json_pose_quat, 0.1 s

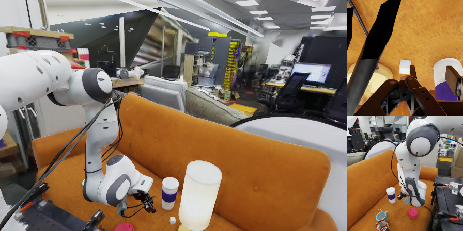R 484 -155 106, 31 -32 -89, 71 70 0, 46. Camera -75 -454 820, 87 34 -34, 39 -92 7
{"arm": {"position": [0.484, -0.155, 0.106], "rotation": [0.211, 0.376, 0.897, -0.091], "gripper": 0.046}}

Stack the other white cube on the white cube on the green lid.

{"arm": {"position": [0.496, -0.197, 0.096], "rotation": [0.231, 0.383, 0.889, -0.099]}}
